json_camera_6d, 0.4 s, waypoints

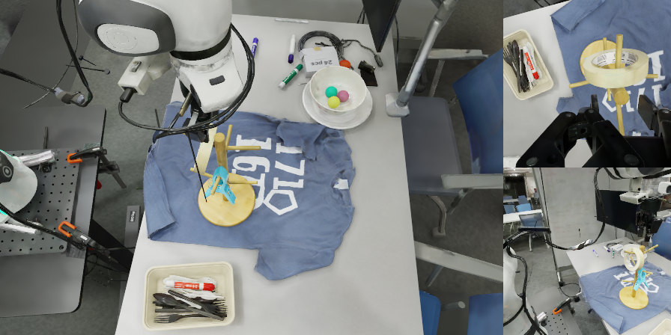R -82 -78 697, -5 44 90, 32 -84 43, 50. Camera 997, 1 -44 -90
{"arm": {"position": [-0.082, -0.078, 0.697], "rotation": [-0.946, -0.308, 0.098, 0.319, -0.844, 0.431], "gripper": 0.050}}

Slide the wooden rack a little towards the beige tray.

{"arm": {"position": [-0.062, -0.079, 0.713], "rotation": [-0.967, -0.232, 0.102, 0.253, -0.863, 0.437], "gripper": 0.050}}
